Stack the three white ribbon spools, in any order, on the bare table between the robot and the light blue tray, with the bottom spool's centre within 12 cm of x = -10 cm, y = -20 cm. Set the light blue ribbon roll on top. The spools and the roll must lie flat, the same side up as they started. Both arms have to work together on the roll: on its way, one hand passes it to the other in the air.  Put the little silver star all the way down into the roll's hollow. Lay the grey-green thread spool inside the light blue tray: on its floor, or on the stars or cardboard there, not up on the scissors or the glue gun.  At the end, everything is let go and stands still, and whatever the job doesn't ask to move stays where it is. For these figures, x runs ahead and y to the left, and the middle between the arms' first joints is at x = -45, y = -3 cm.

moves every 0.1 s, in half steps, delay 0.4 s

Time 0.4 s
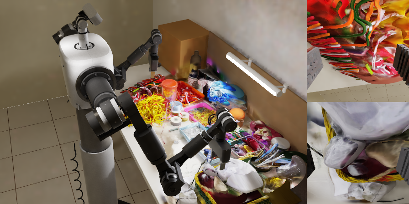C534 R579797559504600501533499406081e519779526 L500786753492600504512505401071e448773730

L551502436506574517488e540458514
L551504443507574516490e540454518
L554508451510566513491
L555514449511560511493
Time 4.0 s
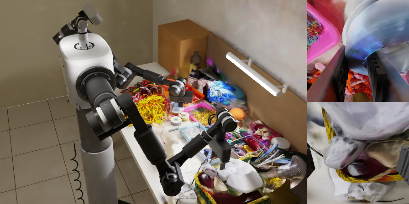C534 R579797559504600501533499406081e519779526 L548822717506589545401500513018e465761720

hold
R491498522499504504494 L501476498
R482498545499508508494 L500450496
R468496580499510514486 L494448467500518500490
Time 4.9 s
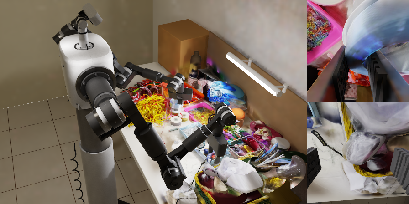C534 R574797570496600499526500403067e519777537 L547813711510590543403500524018e464762720

R449488628500516522494 L467488390497568501490
R449490628501516524500 L467490394500568500490e467532480
R447490627504516523500e491450576 L467494394501568498490e448550451
R448488626504516523500e493450566 L462506386497566501490
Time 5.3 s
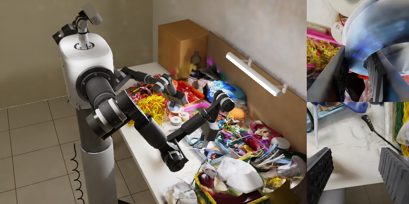C534 R564796595479598497512499401043e518770559 L541807690530589533426500567018e457769720

R452488621502514522500 L464508391497562501490
R449486622502516522500 L468506401498560499490e454534447
R451488605501512518500 L473504427497544501490e464524455
R456490588504506512500e507462525 L481504449497526503490
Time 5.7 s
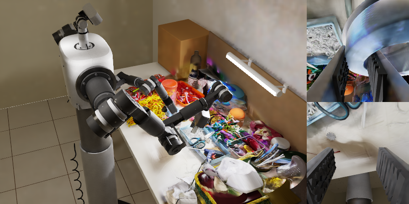C534 R555794618465594501499500400040e515762576 L535805671542589517465499594018e451775717

R459494576501502507500e508474512 L491502475499512502490
R466500564 L500498496e480512470
R469498556 Le474514464
R470496548 L495502496
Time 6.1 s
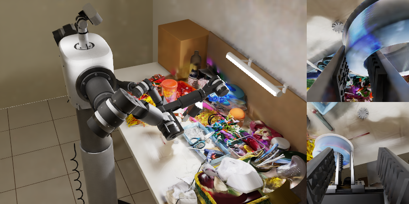C534 R543793645450587507486500401040e513749590 L528807649544590496510500599018e442782707

R483496526e507494499
R493496506e511502489
R507504494
hold
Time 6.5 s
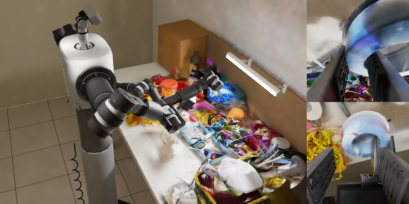C534 R536793658449586507486500401040e513743594 L528807647544590494514500599018e440783703

hold
hold
hold
R493518501
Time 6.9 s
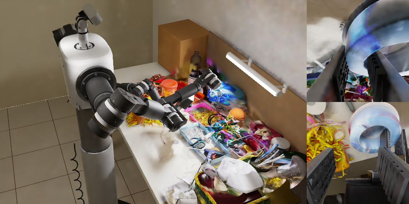C534 R535792661449586507486500401040e514742594 L528807647544590494514500599018e440783702

R487536501
R482546501
R480550501e503528477
R478544502e503528475
R483544495
R478536500
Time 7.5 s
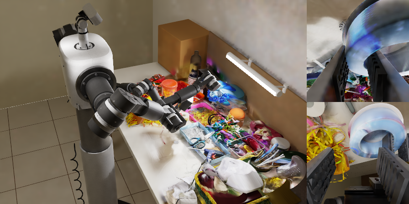C534 R534797661449586508485500401040e513744593 L528807647544590494514500599018e440783702

R480532501
R489518500500500500469e509512482
R496506500500500500469e518504481
R507504494499500497486
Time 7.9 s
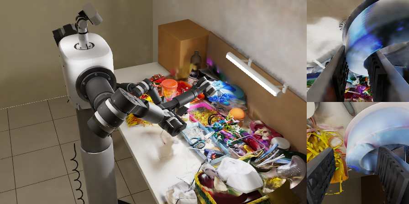C534 R529806662449586507486500401040e512749590 L528807647544590494514500599018e440783702

R503500497498500499486
R501502498498502499487
hold
hold
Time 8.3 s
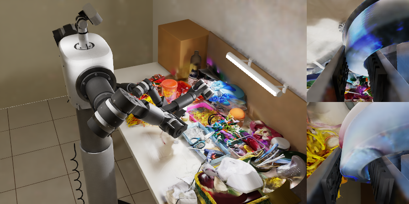C534 R526809662448585508487501401024e512751588 L528807647544590494515499599018e440783702

hold
hold
L500500500500500500516
L500500500500500500516
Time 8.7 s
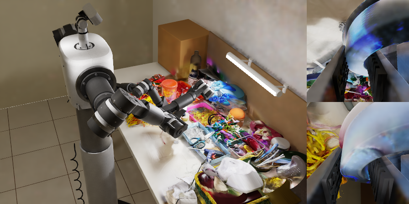C534 R527809662449586507487501401023e513751588 L528807647544590494515499599018e440783702

R509518495502498501491 L488478502503504499505
R520536493502498501491e527490485 L478456502e489504474
R520522456500510500491e514540449 L476444512498500499500e491502473
R520502418498520499490 L472440517
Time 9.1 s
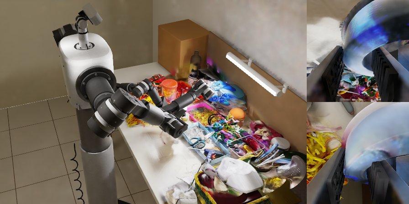C534 R527809662449586508485500401019e513751587 L528807647544590494513500599030e440783702

R513498402500524500490 L491468529496472516517
R509488396500526500490 L507498535494444530517
R507486395501526498490 L520512536491438533520
R507484395501526498490 L526520543491440533516e565456511
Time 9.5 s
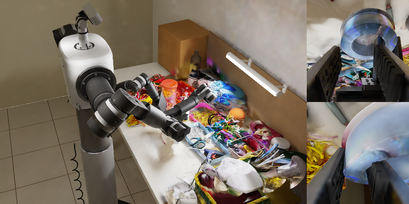C534 R530812659449586510482501402019e515754583 L524799648544590494513500599033e438784699

R510484394500526500490e478552420 L530524553492440531519e572452540
R509482396500526500490e478544425 L535526564494440530515
R510484400498526499490 L534528561484440528500
R508486410498524499490 L532526554474440522500e526478536
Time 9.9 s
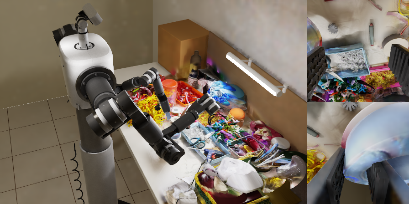C534 R532808635453586520462500408020e509773563 L524798656523597502472505596064e446778690

R505490433501516498490 L530528553471438519500e520486542
R503492454501510498490 L529528557473438519500
R501496477 L526528549474442517500
R502500494 L523526539474444517500e506494543
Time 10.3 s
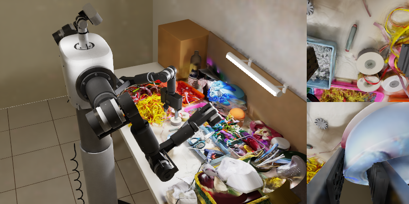C534 R534804616456586528446500416020e505781550 L529805668501600500434501575080e456770696

L514534529486470509500e503498557
L510542530
L501526513
L499506504e503498514
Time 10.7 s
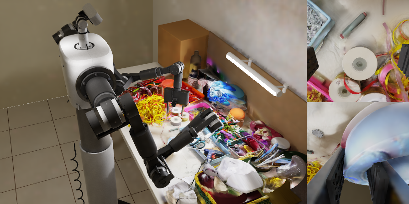C534 R535802606460586531439500421020e503784544 L536811678493596473405501530080e459768702

Le504496512
hold
hold
hold
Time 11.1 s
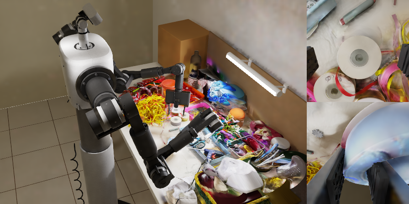C534 R535802606460586531439500421020e503784544 L538817682493595469402500522080e459768709

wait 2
L500522506
L500544515
L499546513e497500540
L498544506e498498542
L497542512
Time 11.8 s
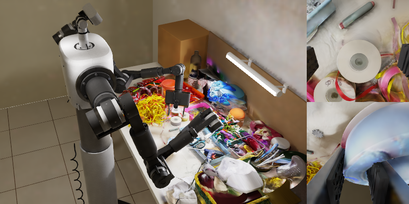C534 R535802606460586531439500421020e503784544 L538817682493595469403500523080e459768711

L498538506
L498522499499500502475
L498506499499500502475e506492528
L500500500500500500489e505492530
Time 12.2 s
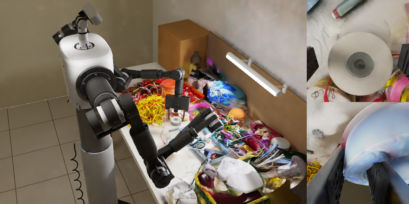C534 R535802606460586531439500421020e503784544 L538827683493595468403501522080e458769716

L500502511503500499489
L500500504500500500489
hold
hold
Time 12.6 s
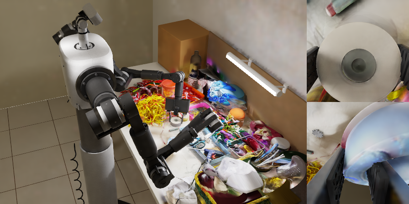C534 R535802606460586531439500421020e503784544 L538830683493594468403500522068e458768719

hold
L500474500
L499448497
L485456462
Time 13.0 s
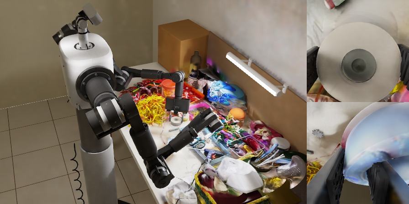C534 R535802606460586531439500421020e503784544 L538830684493595469403500523068e458768720

L468470429e488514493
L453492408e480520490
L449508402
L445512394
L445512390
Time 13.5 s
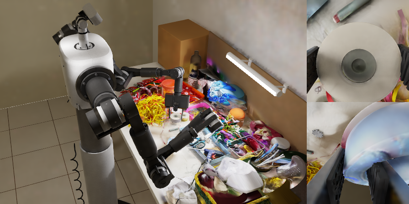C534 R535802606460586531439500421020e503784544 L536822680493595469402500521068e457769719

L443510389e486516466
L443510389e487512467
L449512402
L451510403
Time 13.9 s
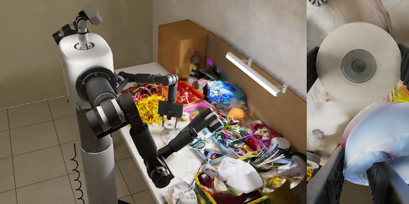C534 R535802606460586531439500421020e503784544 L527823662493595470402500521068e453773714

L461506424
L472504446
L487502473
L496500494
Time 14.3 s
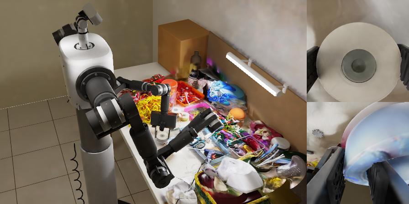C534 R535802606460586531439500421020e503784544 L514826637493595470402499521068e449777704

hold
hold
L500510500
L500518500
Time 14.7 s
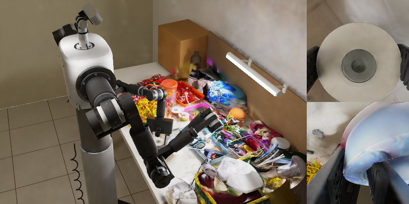C534 R535802606460586531439500421020e503784544 L510826628493595469403500522068e447778699

L498518499
L498518499
L500512500502500501514
L499504502502500501514
L500500500500500500505
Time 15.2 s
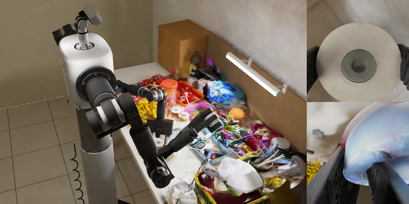C534 R535802606460586531439500421020e503784544 L510828627493595469403500522068e447778698

hold
hold
hold
L500476500
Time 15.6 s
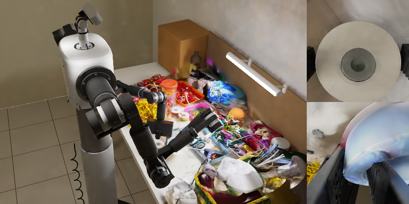C534 R535802606460586531439500421020e503784544 L510830627492595469402499522080e447779698

L498452499
L508448523503490499500
L519450544506480500500
L529468572514462501500
L538484595523444503500
L536492603522444504500
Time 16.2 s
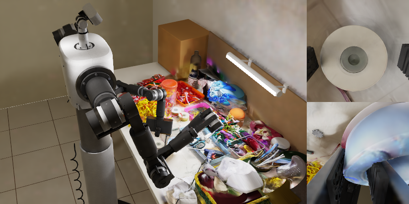C534 R535802606460586531439500421020e503784544 L509825628492595470402498520080e447778698

L537492601520446504500e517490533
L538492604522444504500e522484537
L539492608523446503500
L538492604519446507500
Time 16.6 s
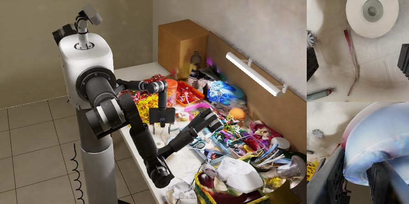C534 R535802606460586531439500421020e503784544 L515818644498598481401496487080e449777701

L536494603516444515500
L538492604515444517500e553450540
L539490602512446518500e557440551
L543486614515446517500
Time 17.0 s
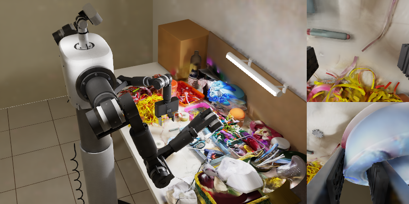C534 R535802606460586531439500421020e503784544 L522816664500600495413498451080e452775706

L540486609512444518500
L537490597512444518500
L534494587512444518500e564404528
L523508555506468511500e542430530
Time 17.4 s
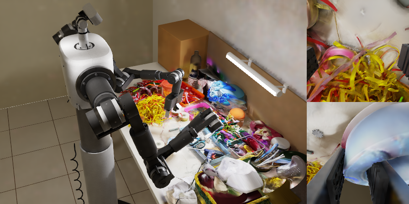C534 R535802606460586531439500421020e503784544 L529816685487599504442495418080e461766712

L515518538504494501500
L504514517
L500504504
hold
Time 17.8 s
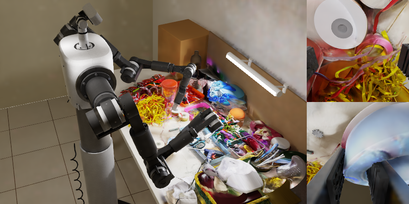C534 R535802606460586531439500421020e503784544 L537816707470595503485498401080e474749717

hold
hold
hold
L500518500
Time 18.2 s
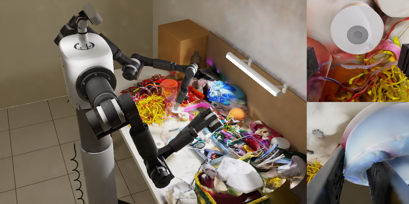C534 R535802606460586531439500421020e503784544 L539818710470595503486499401080e476746719

L500534500
L500532500
L500528500
L498526499
L498524499e508488507
L500524500e510484508
L501524509
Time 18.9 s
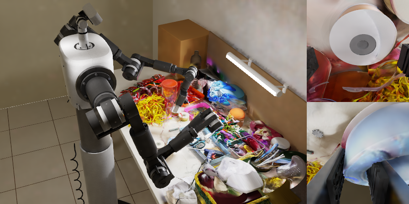C534 R535802606460586531439500421020e503784544 L538825712470595503487499401080e476745718

L499514502502500501475
L498502499500500500475
L501498498500500500489
L500500500500500500489e503492503
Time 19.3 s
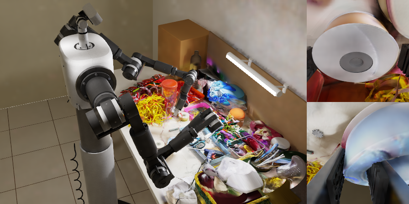C534 R535802606460586531439500421020e503784544 L538830711470595503486499401080e477743718

L500500500500500500489
L500500504
hold
hold
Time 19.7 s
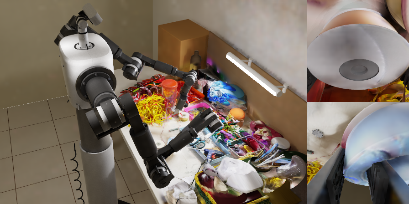C534 R535802606460586531439500421020e503784544 L538831710470595503486499401068e478743718

hold
hold
hold
hold
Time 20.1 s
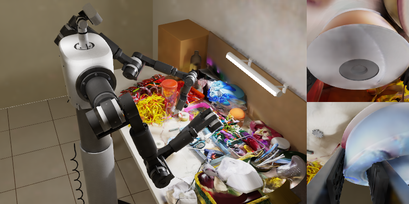C534 R535802606460586531439500421020e503784544 L538831710470595504486500401068e478743718

L501474498
L499448497
L489450463498484499490
L476458430498470499490
L465474404498462499490
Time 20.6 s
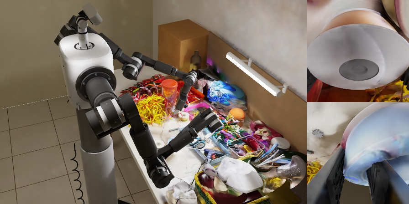C534 R535802606460586531439500421020e503784544 L538831710470595504486499401068e478742718

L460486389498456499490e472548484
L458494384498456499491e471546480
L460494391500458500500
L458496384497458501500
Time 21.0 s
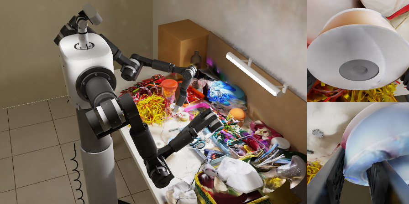C534 R535802606460586531439500421020e503784544 L536820704469595501499501400068e475747721

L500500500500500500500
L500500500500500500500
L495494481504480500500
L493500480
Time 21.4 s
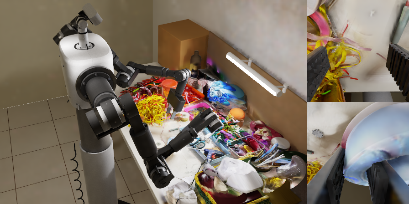C534 R535802606460586531439500421020e503784544 L527817678472595489539501408057e468758715

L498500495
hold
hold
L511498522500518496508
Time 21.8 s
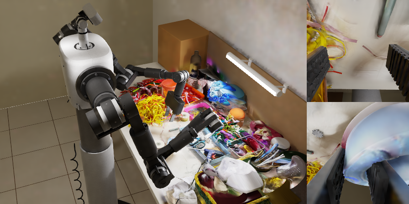C534 R535802606460586531439500421020e503784544 L526816673473595487543500410057e466760712

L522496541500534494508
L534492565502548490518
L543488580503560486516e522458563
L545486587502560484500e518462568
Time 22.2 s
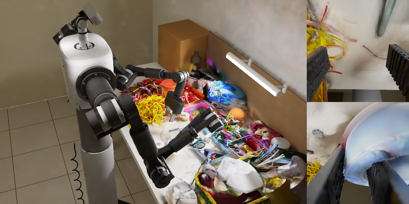C534 R535802606460586531439500421019e503784544 L526816674473595488540500408059e467760713

L544486589500560485500
L533490567500546489500
L523492550501530492500
L511496526500514496500
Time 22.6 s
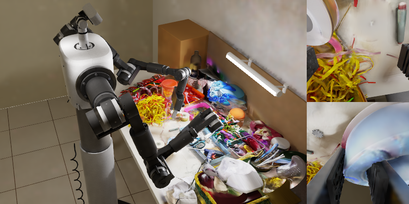C534 R535802606460586531439500421019e503784544 L532815685477597496507497400080e470754720

L503500508
Le499504491
hold
hold
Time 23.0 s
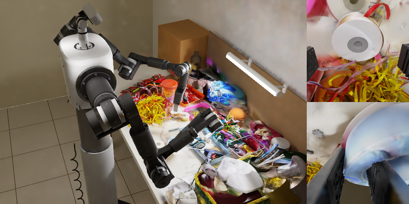C534 R535802606460586531439500421019e503784544 L540813700486599502470498405080e471750731

hold
hold
hold
L491508494
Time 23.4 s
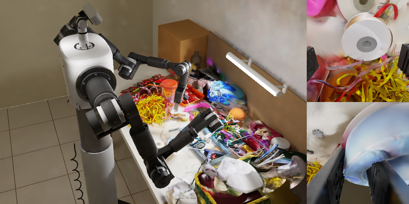C534 R535802606460586531439500421019e503784544 L540813702487599503470499405080e471750731

L483518489
L484526487
L489528489498502499500
L496532494
L501536496e490520481
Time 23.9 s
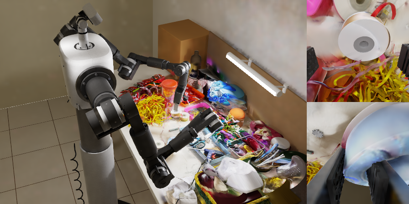C534 R535802606460586531439500421019e503784544 L539814700487599503470499405080e470751731

L503534497e494516476
L503534493
L501520496500500500475
L498504499500500500475
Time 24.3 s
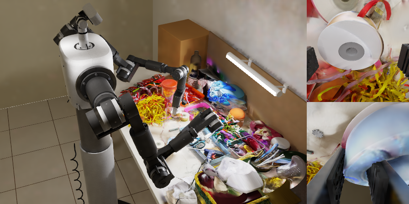C534 R535802606460586531439500421019e503784544 L538820699488599502469499405080e468754730

L500500500500500500489
L500500500500500500489
L500500500500500500489
hold
